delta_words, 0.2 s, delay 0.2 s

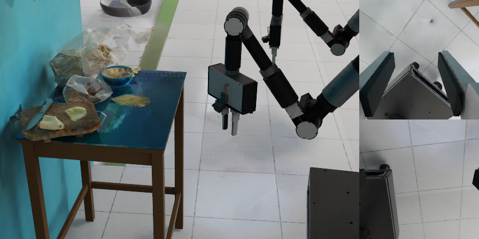R 387 863 2160, 2 100 0, 21 0 98, 82. L 137 749 1357, 0 100 0, -55 0 83, 33. Base. Head 31 43. Camera 895, 0 47 88, 100 0 0

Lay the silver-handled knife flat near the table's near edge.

R right 0 L right 0 tipaway 0 close 1 B516503477 E499499
